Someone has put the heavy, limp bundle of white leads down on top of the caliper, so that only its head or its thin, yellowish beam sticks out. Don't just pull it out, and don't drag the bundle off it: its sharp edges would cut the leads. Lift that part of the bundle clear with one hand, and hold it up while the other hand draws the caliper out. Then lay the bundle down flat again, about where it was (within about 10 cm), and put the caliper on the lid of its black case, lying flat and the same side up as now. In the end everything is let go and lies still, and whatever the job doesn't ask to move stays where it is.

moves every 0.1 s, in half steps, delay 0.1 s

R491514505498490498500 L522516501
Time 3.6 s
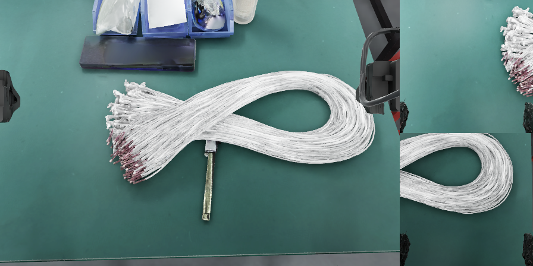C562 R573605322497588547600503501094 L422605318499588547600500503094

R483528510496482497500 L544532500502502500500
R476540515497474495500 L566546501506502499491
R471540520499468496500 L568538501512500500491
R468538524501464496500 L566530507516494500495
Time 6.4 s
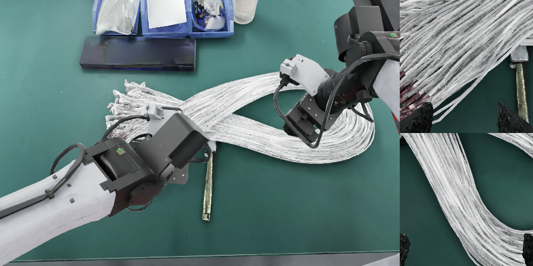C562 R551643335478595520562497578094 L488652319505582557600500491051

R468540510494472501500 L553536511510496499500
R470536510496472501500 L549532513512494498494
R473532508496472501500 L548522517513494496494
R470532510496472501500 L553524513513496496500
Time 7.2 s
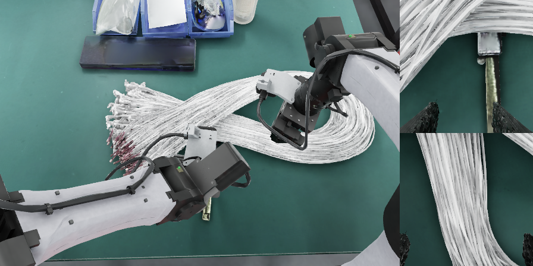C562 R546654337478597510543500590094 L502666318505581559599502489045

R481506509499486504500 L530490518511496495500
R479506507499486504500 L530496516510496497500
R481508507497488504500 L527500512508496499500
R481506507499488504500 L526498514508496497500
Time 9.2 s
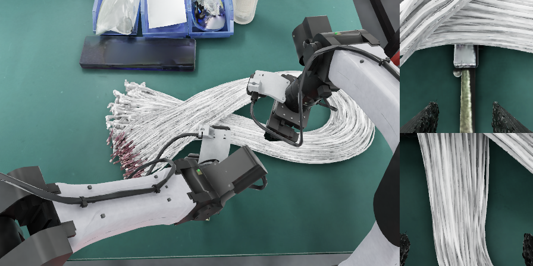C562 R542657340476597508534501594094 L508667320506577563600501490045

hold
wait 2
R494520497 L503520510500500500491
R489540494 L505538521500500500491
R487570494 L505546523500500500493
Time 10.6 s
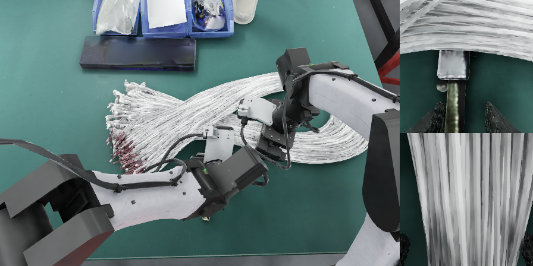C562 R540675336476597504532504595094 L511674325507576565600498492034

R500512512506506501500 L484518498495504505500
R501510508504506501500 L484518496495504505500
R501510504502506500500 L487518494495502505500
R501510504502506500500 L491514495495502503500
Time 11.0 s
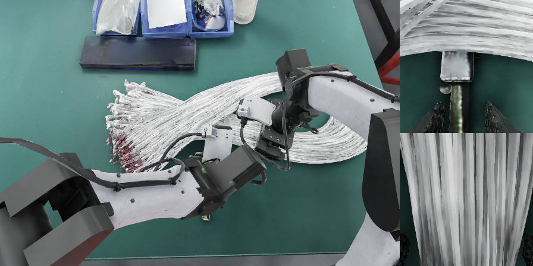C562 R539675337476597506532502595094 L510675325506577564600500491034

R502510502502504500460 L497508495
R502508502502504500460 L496506497
R502504502502502500460
R500502500500502500460
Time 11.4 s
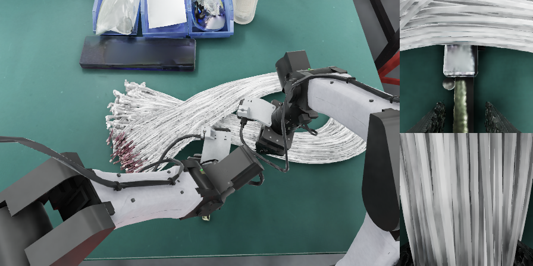C562 R540676338476597507533501594065 L510676324506577563599500490034

R500502500500502502460
R500502500500502502460
R500484500
R500466502
R499446504
R499428508
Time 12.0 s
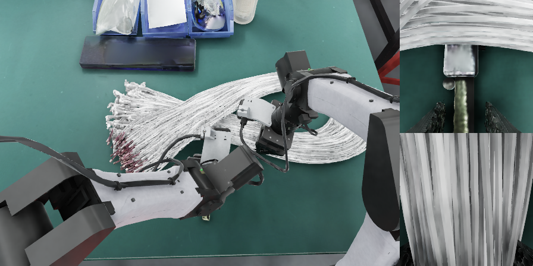C562 R540676338476597507533502594065 L510676324506578563599500490034

R498406512
R498392516
R496400518506500503490
R493398521509500505490
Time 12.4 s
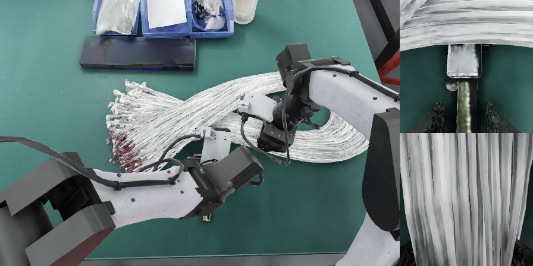C562 R540671337478598502533505594065 L510676324506578563599500490034

R492398525511502506490
R492394527511502506490
R492398531513502506490
R491402533515502506490
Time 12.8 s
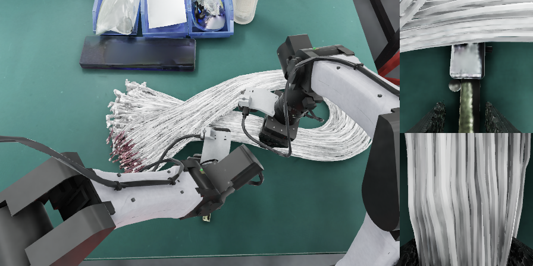C562 R540667337479598500532507594065 L510676324506578563599500490034

R493406533517504506490
R493404535519504507490
R493402537519504509490
R495400538519504509490
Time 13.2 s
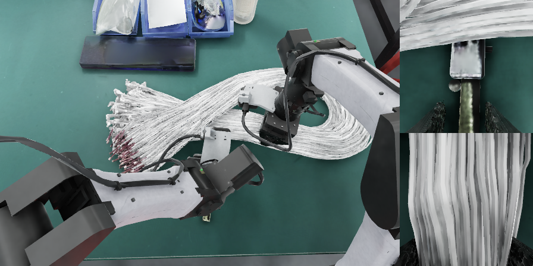C562 R540664337479598498532508594065 L510676324506578563599500490034

R495402538519504509490
R495408538521504507490 L500500500500500500466
R495412536521504507490 L500500500500500500466
R495416536523504507490 L500500498500500502486
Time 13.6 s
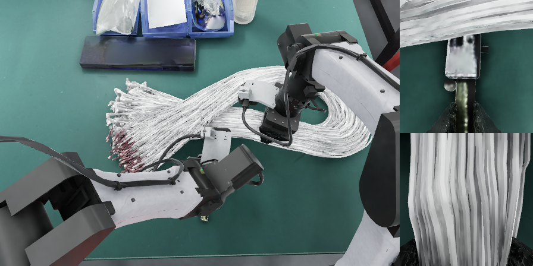C562 R540663338479598497532509594065 L510676324506577563599500490016

R495416536523504509490 L500500498500500502485
R495416536523504509490 L500500498500500502485
R495416536523504507490
R495420536521504507490
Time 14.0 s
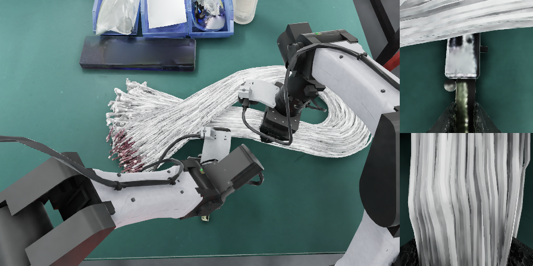C562 R540661338479598497532509594065 L510676325506577563599500490015

R495428534521504507490
R496440528519504507490
R496454526519504507490
R497462524517504506490
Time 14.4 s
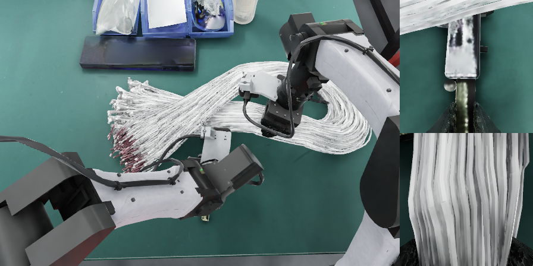C562 R540656339479598499532508595065 L510676325506577563599500490015

R495470524515504506490
R495480522513502506490
R495488522512502504490
R495492520510502503490
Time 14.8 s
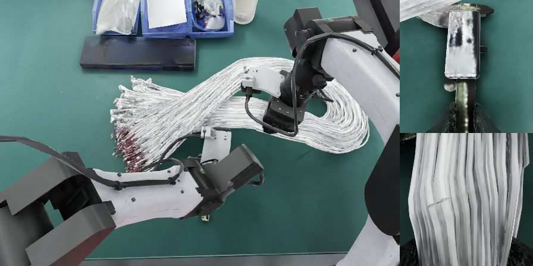C562 R539653339477597502532506595065 L510676325506577563600500490015

R497494520510502501490
R497494520508502501490
R497494520508502501490
R497494520508502501490
R498496518508502501490
R498498516508502501490
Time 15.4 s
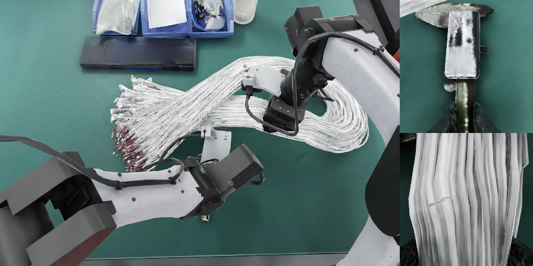C562 R539653339477597502532506594065 L510676325506577563600501490015

R498498516506502501490
R496498514506500501490
R496500512
R498500512
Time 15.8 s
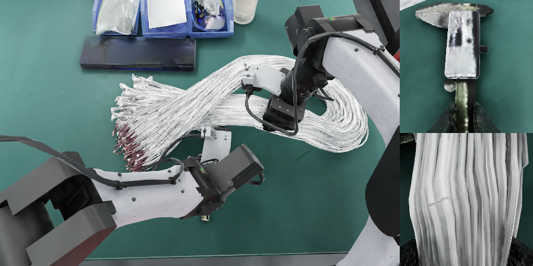C562 R539653340477597503533505594065 L510676325506577563600501490015

R499500510
R499500508
R499500508
R499500508
R497500508
R497500506
R499500506
R499500506
R497500506
R497500506
R499502504
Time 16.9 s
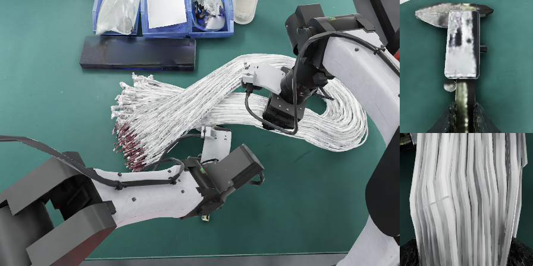C562 R539652341476597505534504594065 L510676325506577563600501490015

R500502502
R500502502
R500504502
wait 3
L498494488
L497488475
L493486449
L491484420
L487484417
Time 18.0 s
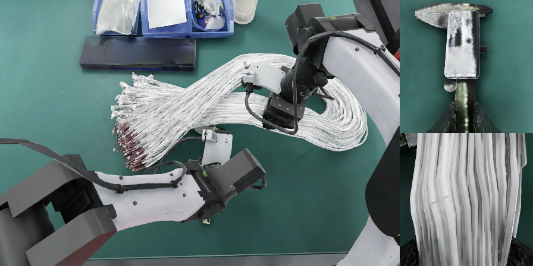C562 R539652341476597505533504594065 L510676320505577563599502490015

L481482415
L477482418503496496490
L477482420503494494490
R498520498 L474462424505500495490
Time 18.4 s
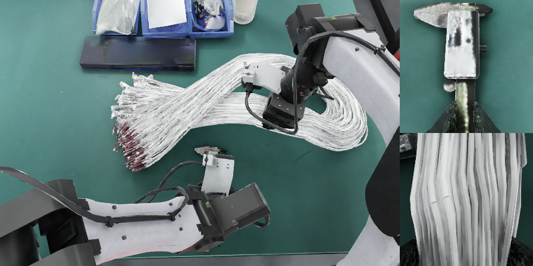C562 R539652341476597505533504594065 L509676305506578562599502487015

R499540494 L471446431505502497490
R499544492 L470442451506502497490
R500558488 L471426478508512497490
R501566480 L464416497508520499490
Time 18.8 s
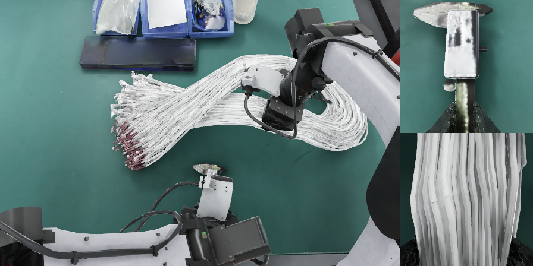C562 R539656342476597507533501594065 L508669296510579561599501483015

R502568474 L461414503508526503490
R500570470494500499490 L464410511505534505490
R501576466490500499490 L463418519503540508490
R499574462488500498490 L467432518503540508490
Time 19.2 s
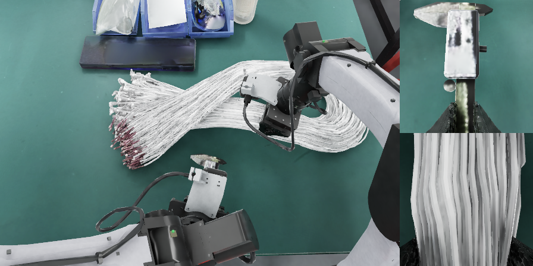C562 R539663343475596512534497594065 L503656297516577561596502472015

R500572460484498498490 L468438530505544509490
R498574457482498498490 L470444542505548507490
R498572455480498497490 L474450545505544505490
R498574453480498497490 L479462552508546503490
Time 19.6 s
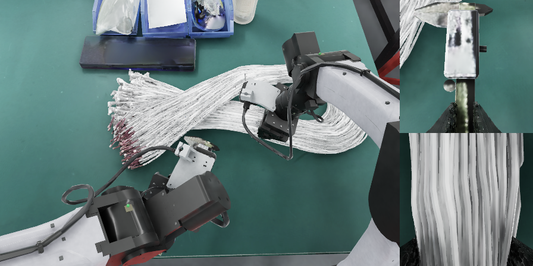C562 R539667343474595515534494594065 L495649305520578559591507458015

R499574451478498495490 L486470555508548499490
R501576452476498495490 L484472569510550497490
R501572450475498494490 L503468553514542490490
R501568450475498494490 L512464556516546486490
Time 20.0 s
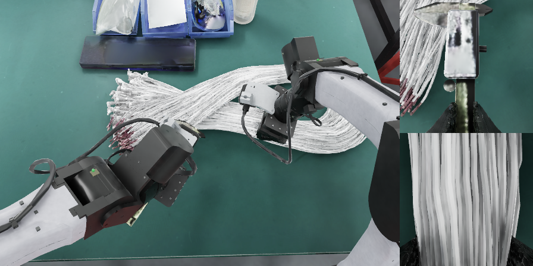C562 R539669344474595517534493594065 L486649314522582553584512447015

R501568450475498494490 L515464565518548486490
R501568448475498494490 L507464584518548484490
R501566448475498494490 L514464575520540485490
R501566448475498494490 L524452578525544483490
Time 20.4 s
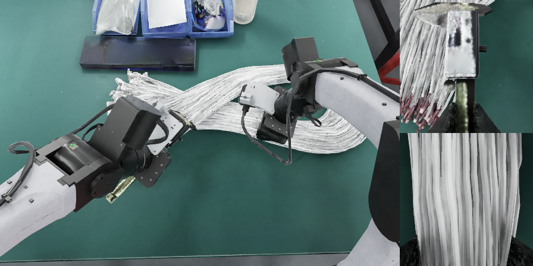C562 R539670344474595517534492594065 L480652322527584547576512436015

R503560450473500494490 L524442586527548481490
R505552450473500494490 L516440603529548482490
R505540450475500494490 L516442589528540484490
R507528450476500495526 L517446583528544484490
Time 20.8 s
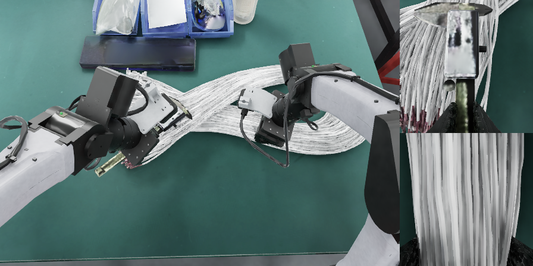C562 R539674344474595516534493594065 L476652333533584543567511427015

R507524450478500495526 L515448585528546484490
R507522450478500495523 L502450599526548485490
R511524447475500492500 L503454579526540487490
R515522448477500493500 L506458572524542489490
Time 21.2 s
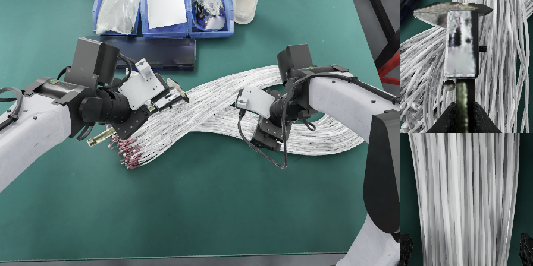C562 R538674344473595517534493594089 L473650346540582542556514419015

R516520454479500493500 L507466568520546489490
R514518456479500493500 L501470583520546489490
R513514463483500494500 L501472565518538488490
R512510473487500494500 L502474559520538489490
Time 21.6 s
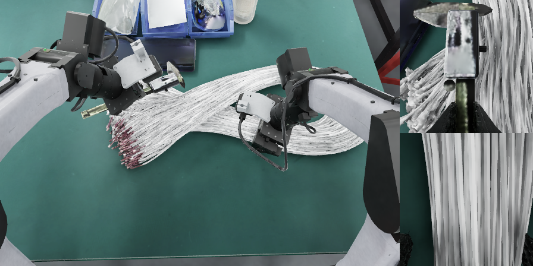C562 R538675341473596513534497594090 L469651357545581539545517412015

R511510477489500494500 L506476561520540489490
R511510477489500494500 L503478577522540489490
R511510477489500494500 L498486585522538489490
R509508479489500494500 L499490581522538489490
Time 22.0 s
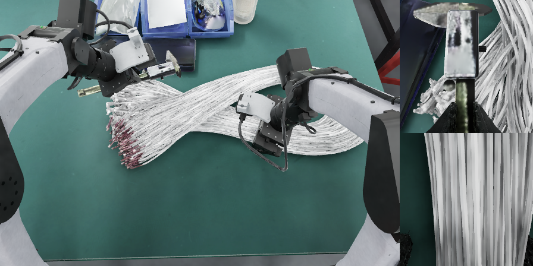C562 R538675341473596513534497594090 L467653369548580536533522408015

R507508479488500496500 L502490575522536489490
R507508479490500497500 L505492569522534489490
R505508478490500497500 L508490562520532489490
R505508478490500497500 L509488554518530486490
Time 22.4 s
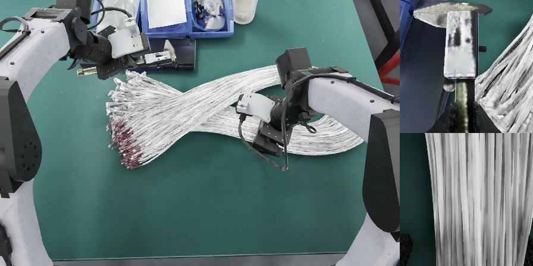C562 R538675341474596512533497594090 L464657381551579535522527406015

R505508480490500499500 L510486544516526486490
R507508481490502499500 L512482532514524486490
R505508480492502499500 L513480526512520486490
R503508480492500499500 L513478522512520486490
